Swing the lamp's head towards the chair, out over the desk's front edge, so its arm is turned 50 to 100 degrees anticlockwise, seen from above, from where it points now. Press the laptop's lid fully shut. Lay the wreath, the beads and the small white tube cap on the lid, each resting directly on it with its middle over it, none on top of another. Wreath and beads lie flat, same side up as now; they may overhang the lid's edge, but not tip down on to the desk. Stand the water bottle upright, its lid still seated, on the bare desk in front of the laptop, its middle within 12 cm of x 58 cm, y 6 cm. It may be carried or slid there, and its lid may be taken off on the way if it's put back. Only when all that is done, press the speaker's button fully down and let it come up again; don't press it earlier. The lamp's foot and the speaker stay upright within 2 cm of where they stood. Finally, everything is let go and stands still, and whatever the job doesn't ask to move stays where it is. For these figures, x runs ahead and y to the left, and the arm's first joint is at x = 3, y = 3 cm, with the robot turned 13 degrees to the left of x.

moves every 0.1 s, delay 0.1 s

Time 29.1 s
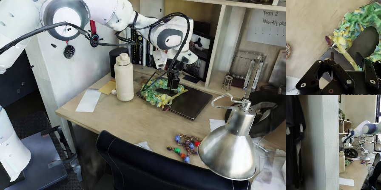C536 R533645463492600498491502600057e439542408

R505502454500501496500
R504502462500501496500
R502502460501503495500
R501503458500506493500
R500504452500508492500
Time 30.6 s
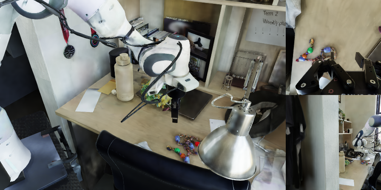C536 R535651419507600495521503598057e432525396

R496503459499509492500
R497504454499511491500
R498502462499508493500
R498502463499508493500
R499502467499508493500
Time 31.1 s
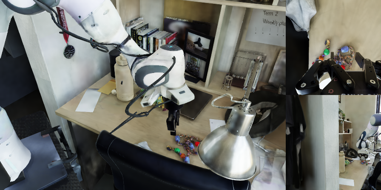C536 R533655404512599493534503594057e430523393

R500502468499507493500
R500502471499506494500
R501500477499504495500
R502500481499504495500
R503500485499503495500
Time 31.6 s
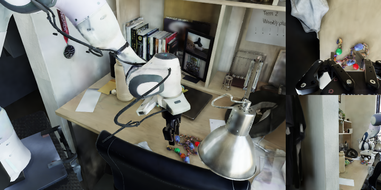C536 R532657394516598491542502591057e430522392

R504501487499503495500
R504501488499502495500
R505502488499502496500
R505502488499502496500
R506503488499502496500
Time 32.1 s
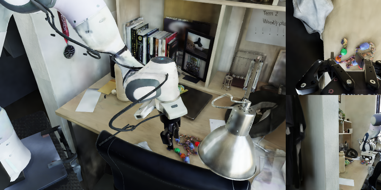C536 R531659391518598490546500589057e430522392

R507502490499501496500
R508501493499500496500
R509500494499500497500
R509500495499500497500
R509499495499499497500
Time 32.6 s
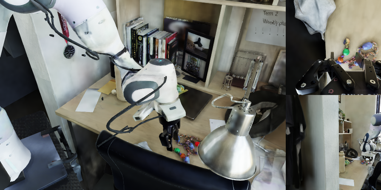C536 R531660390519598490548500588057e430522391

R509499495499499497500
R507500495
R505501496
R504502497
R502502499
